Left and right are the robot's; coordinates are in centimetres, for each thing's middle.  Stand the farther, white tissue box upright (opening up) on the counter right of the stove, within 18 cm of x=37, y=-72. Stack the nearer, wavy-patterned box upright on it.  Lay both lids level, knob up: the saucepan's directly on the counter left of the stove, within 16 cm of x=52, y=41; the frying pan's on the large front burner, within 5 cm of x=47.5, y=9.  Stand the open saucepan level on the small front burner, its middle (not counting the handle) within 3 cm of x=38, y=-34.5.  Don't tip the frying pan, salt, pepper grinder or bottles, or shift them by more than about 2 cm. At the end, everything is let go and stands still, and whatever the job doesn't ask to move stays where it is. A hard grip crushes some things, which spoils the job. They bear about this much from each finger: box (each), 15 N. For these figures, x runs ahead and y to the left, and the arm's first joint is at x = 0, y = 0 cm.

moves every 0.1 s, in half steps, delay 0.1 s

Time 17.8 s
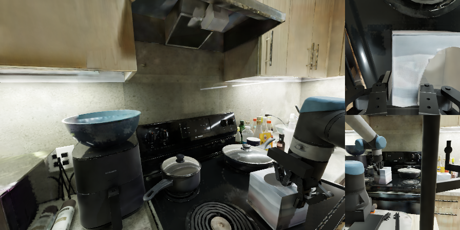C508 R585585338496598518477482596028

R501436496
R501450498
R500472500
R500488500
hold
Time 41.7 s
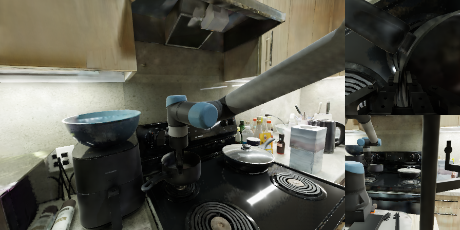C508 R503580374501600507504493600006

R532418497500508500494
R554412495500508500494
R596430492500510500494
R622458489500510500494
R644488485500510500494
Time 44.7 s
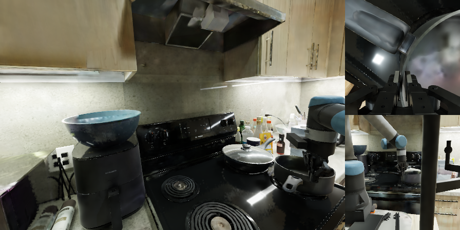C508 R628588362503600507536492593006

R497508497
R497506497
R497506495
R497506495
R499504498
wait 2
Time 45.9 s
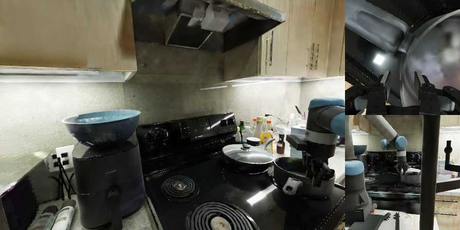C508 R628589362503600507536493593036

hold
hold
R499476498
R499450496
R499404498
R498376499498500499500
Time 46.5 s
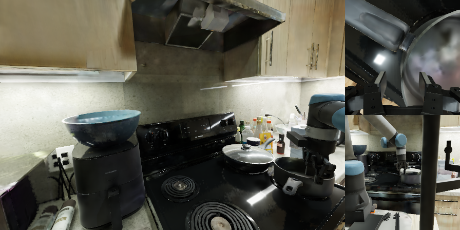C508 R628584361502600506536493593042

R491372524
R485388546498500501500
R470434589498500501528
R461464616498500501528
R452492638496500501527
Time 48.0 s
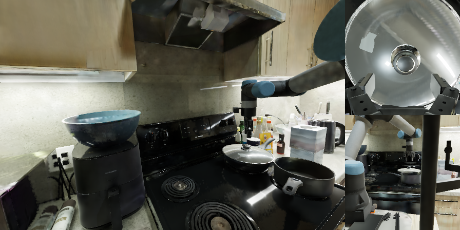C508 R604566430500600500536500593070

R496522505
R498504499
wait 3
R498520499
R496536499
R498546499
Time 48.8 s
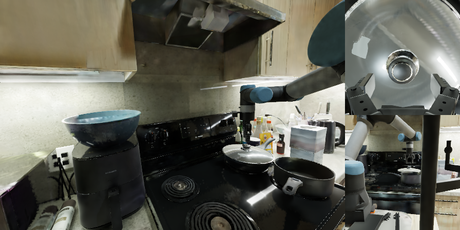C508 R604572432500600500536500593070

R498544499
R500542500
R500540500
R501526498
R501512498
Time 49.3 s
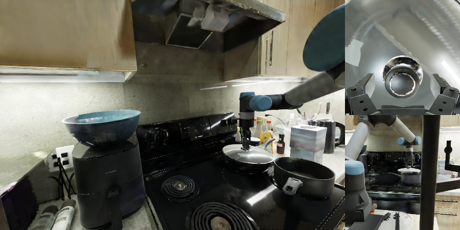C508 R603581432500600500536500593070

hold
hold
hold
R500500500500502500460
R500500500500502500460
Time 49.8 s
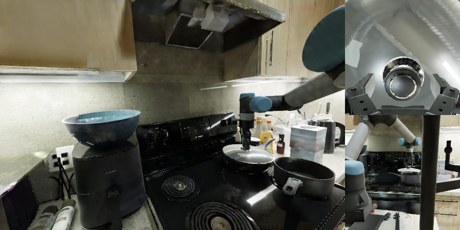C508 R603582431500600500536500593069

R500500500500500500460
R500500500500500500460
R500500500500500500462
R500500500500500500463
R500500500500500500463
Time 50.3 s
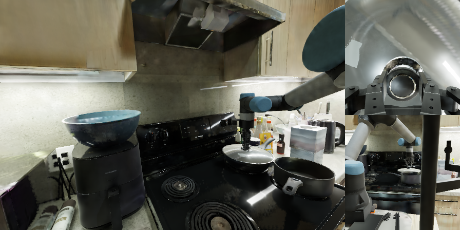C508 R603582431500600500537500593037

R500482500500500500463
R500464500
R502450501
R501444502
R501460504
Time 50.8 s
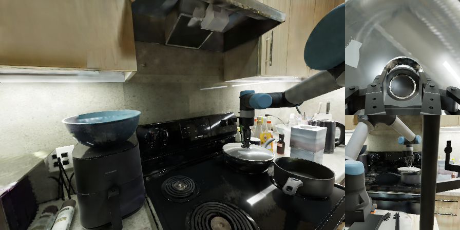C508 R603577431500600499537501593037

R501474504
R501488504
R501488504
R501488504
R501488504
R499490502
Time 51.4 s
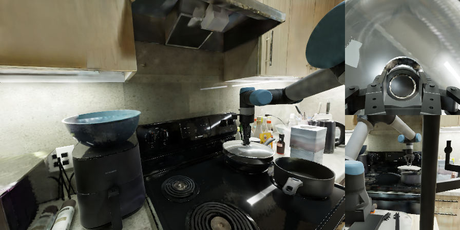C508 R603574431500600499537501593037

R500494500
hold
hold
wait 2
R495476495500498500490
R493452490500494500490
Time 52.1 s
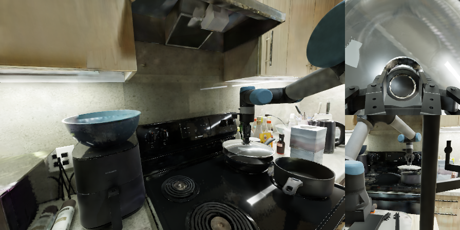C508 R603573431500600500536500593037

R469446462500490500490
R451458438500488500490
R424480403500486500490
R415490390500484500490
R404500377500484500490
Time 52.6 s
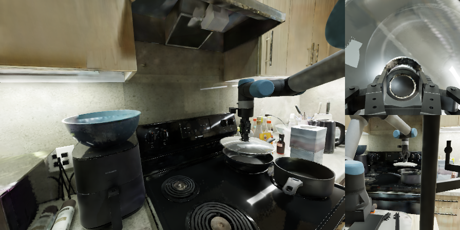C508 R594564419500600500529500596037

R404500379500484500490
R404502377500484500490
R406502377500484500490
R406502377500484500490
R406502379500484500490
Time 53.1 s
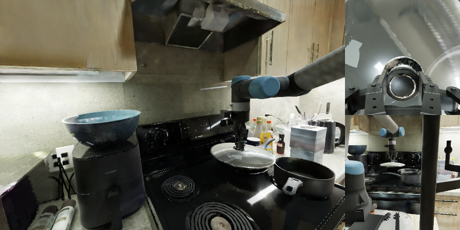C508 R572564391500600500516500599037

R406504377500482500490
R406504377500482500490
R404504377500484500490
R406504379498484499490
R409522380498484499490
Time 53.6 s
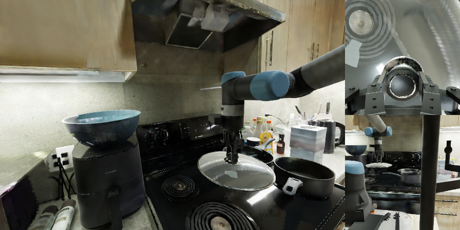C508 R551564364500600500503500600037

R411540383500484500490
R426582402500490500490
R441610423500494500490
R469626456
R482620474
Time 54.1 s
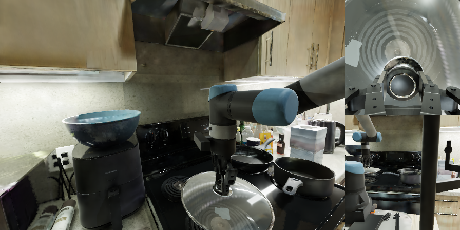C508 R534578342500600501494499600037

R496588493
R500562494
R501538496
R501536496
R501524498
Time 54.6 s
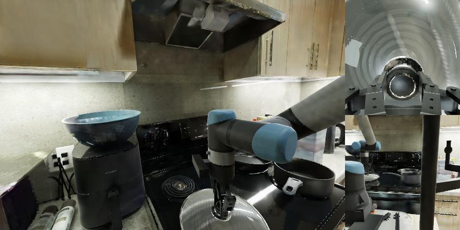C508 R532593341500600501494499600037

R501514496
R501506496
R501506496
R503506497
R503506497
R501504498
hold
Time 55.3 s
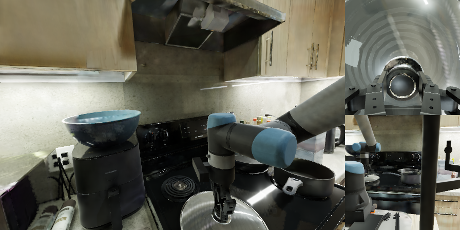C508 R532595340500600500494500600037

R500502500500500500533
R500500500500500500533
R500500500500500500533
R500500500500500500526
R500500500500500500513
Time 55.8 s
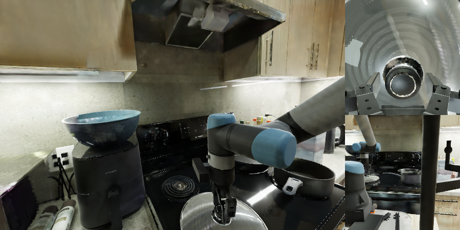C508 R532596340500600500494500600063

hold
hold
hold
hold
R500484500500500500515
R500468500500500500515
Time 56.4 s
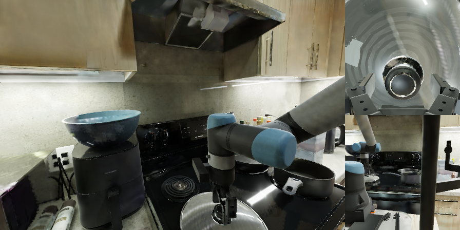C508 R533596340500600500494500600070

R500432500500500500515
R499408502
R499388502
R499390502
R499412502
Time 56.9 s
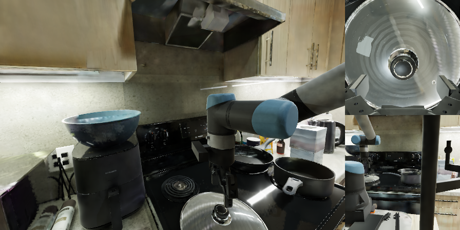C508 R533579340500600500494500600085

R499436502
R500468500
R500484500
hold
hold
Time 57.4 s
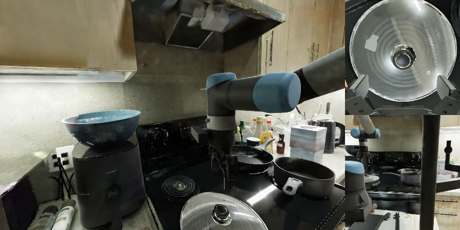C508 R533568340500600500494500600085

hold
hold
hold
hold
hold
